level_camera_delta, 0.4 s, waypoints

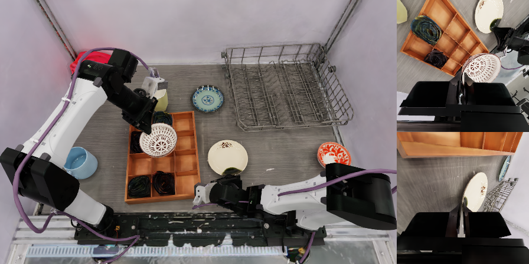R 91 824 282, -31 67 67, -3 -72 70, 3. L -166 629 373, 45 89 7, 69 -29 -66, 4. Camera 855, -1 87 50, 100 2 0

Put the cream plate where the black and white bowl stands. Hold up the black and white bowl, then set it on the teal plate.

R491492505504498506497 L501500499500500501496
